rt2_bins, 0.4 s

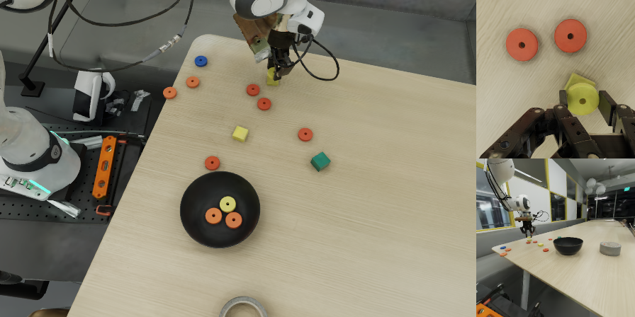R 580 289 43, -2 -1 -100, -44 90 0, 36. Camera 536 -342 731, -4 46 -89, 100 9 0

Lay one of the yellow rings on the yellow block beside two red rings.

0 128 128 123 128 128 128 255
